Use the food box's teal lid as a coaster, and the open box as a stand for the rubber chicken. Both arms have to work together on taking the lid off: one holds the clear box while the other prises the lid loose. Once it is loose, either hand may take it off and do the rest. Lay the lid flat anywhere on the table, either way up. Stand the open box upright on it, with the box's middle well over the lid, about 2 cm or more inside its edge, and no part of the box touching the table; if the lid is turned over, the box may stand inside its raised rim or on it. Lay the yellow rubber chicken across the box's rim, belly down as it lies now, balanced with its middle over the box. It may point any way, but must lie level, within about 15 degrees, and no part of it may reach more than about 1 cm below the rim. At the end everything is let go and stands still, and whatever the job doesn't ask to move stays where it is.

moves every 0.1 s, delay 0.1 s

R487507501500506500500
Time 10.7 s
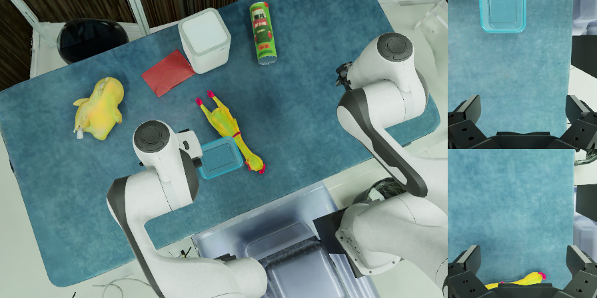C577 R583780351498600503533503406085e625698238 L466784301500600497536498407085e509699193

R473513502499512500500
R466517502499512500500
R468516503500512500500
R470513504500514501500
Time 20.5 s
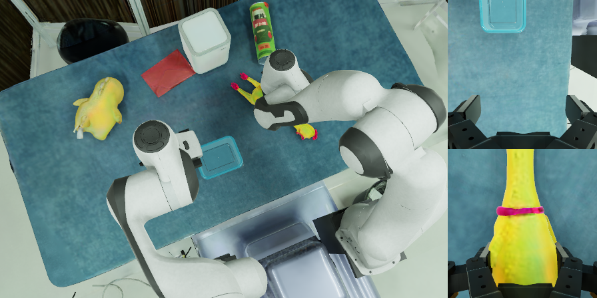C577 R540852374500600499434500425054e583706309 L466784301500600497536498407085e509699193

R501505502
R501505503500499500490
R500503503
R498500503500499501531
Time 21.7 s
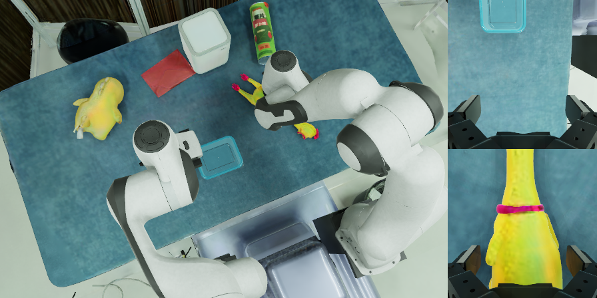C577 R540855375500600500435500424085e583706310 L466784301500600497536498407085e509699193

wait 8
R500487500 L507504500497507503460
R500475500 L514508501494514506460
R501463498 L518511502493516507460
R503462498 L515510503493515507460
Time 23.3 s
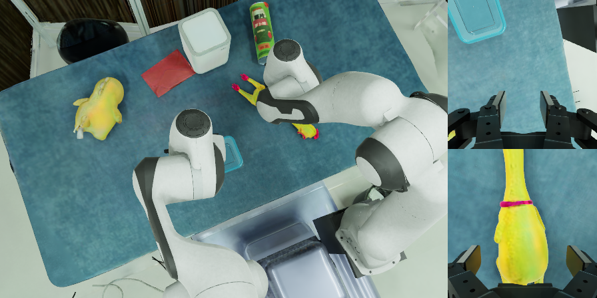C577 R540839374499600497430497429085e589700302 L474789302484598487506488401031e508697196

R495484488490517503500 L517511503494516507500
R495490484490517502500 L514510503494517507500
R494493483490517502500 L516510502495517507500
R492495483490517502500 L517510502494517506500
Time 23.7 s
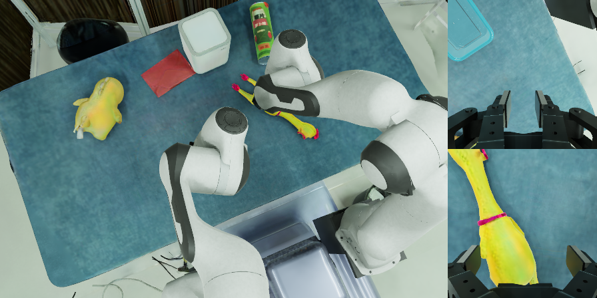C577 R538834368493598484414486450085e591698300 L481794303470594484483478404026e506696199

R492496483491517502500 L516510503494517506500
R493500484491517502500 L516510503495517506500
R492502483490517502500 L517510503495517506500
R492502483490517502500 L516510502495517506500
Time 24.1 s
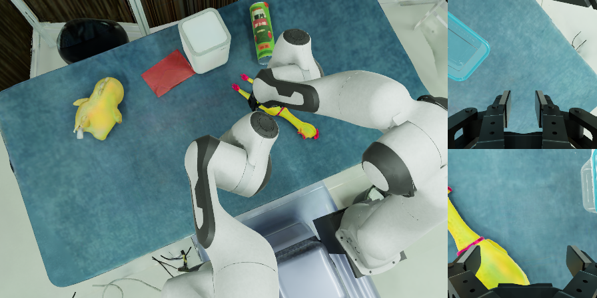C577 R535833361485595473405479476085e592698300 L488798303458590486461468413026e505695202

R492503484490517502500 L516511503495517507500
R491503483490517502500 L516511503496517506500
R492503483490517502500 L516511502495517506500
R492503484490516502500 L516510502495518506500
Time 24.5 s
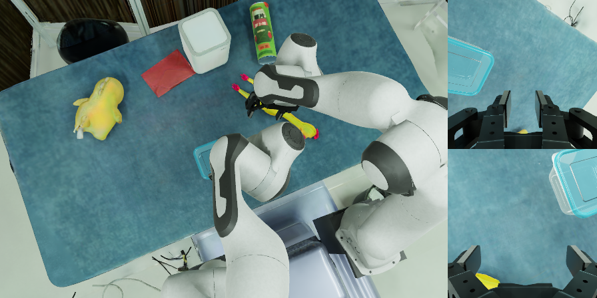C577 R531835354473589464404474508085e592698300 L496802304446584493442457431026e505694206

R492502484490516502500 L516511503495518506500
R491503484490517502500 L516512503496517506500
R491503484490517502500 L514513503496517506500
R491503483490517502500 L515513504495518506500
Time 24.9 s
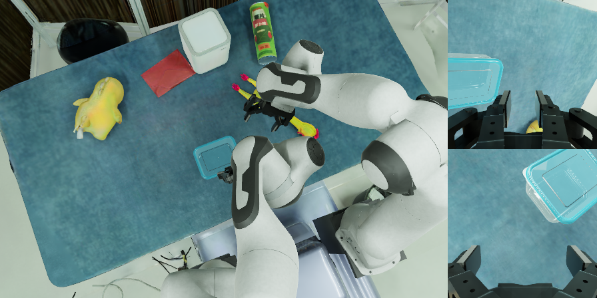C577 R528836347462583459410475535085e591698300 L502807305438578502431447451026e505693209

R492502484490517502500 L515514503495518505500
R492503485490517503500 L514514504496517505500
R492504485490516503500 L513514504496517505500
R492507486490516503500 L513515503495518506500
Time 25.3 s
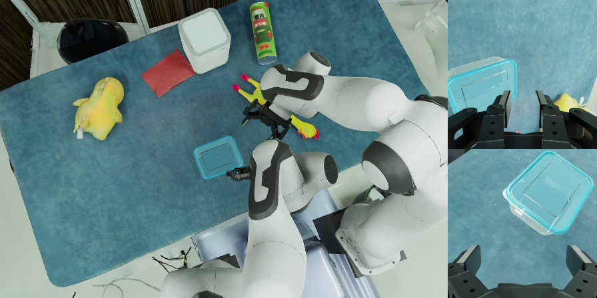C577 R525837342450576459420479557085e591698301 L507812307434574512426439472026e506692214

R491509487489517502500 L513515504495518506500
R493513489489517502500 L512516504496517505500
R494514491490516503500 L512517504496517505500
R495515494491517503500 L511517504496518505500
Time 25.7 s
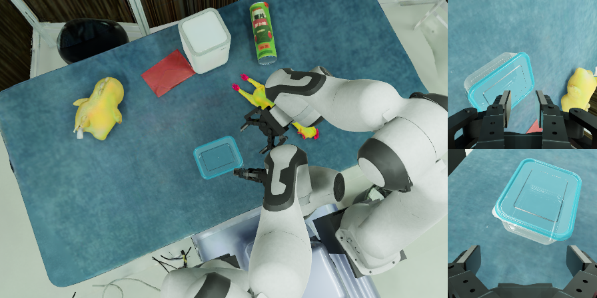C577 R522842336437567461440489579085e589700304 L513819308433570526427431499026e508691221

R495516496491517503500 L511518504496518506500
R496517498490516503500 L509518504496518505500
R496517500490516504500 L509518505496517505500
R498510501495510503500 L508517505496516505500
